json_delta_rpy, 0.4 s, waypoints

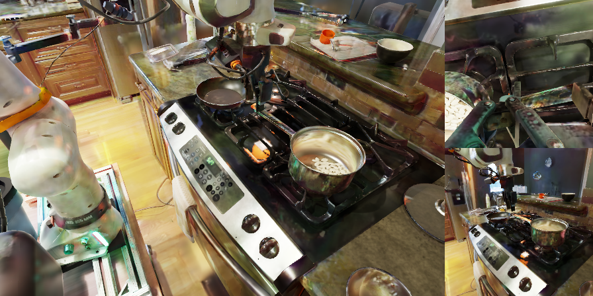R 488 -28 412, 8 -4 -100, 13 99 -3, 60. Camera 128 -516 802, 35 65 -68, 88 -47 0

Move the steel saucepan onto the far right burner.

{"arm": {"position": {"x": 116.7, "y": -103.0, "z": -12.2}, "rotation": {"roll": -9.4, "pitch": -5.7, "yaw": -10.7}, "grip": 0.52}}
